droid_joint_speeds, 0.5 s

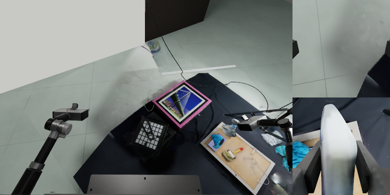R joints 119 -61 -69 -34 43 62 -74, 628 -659 213, 45 20 -87, 42 -91 1, 25. L joints -82 -88 104 -108 13 56 -15, 634 408 362, 72 1 -70, -2 -100 -3, 82. Torso joints 172. Base. Camera 147 0 1107, 62 0 -78, 0 -100 1

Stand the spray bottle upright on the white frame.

[0.02, -0.01, 0.01, 0.08, 0.01, -0.06, -0.06, 0.31, 0.00, 0.00, 0.00, 0.00, 0.00, 0.00, 0.00, 0.00, 0.000, 0.000, 0.000, 0.000]
